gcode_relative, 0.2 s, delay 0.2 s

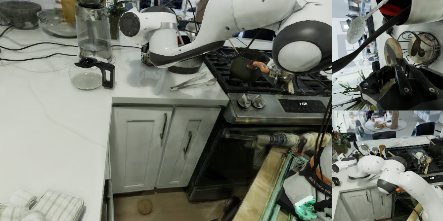R 828 -16 135, 47 -78 -41, -20 36 -91, 12. Camera 215 635 445, 44 -64 -63, -74 -66 15

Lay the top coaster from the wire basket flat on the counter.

G91 G1 X0.1 Y0.2 Z0.4 A0.0 B0.0 C0.0 S0.0
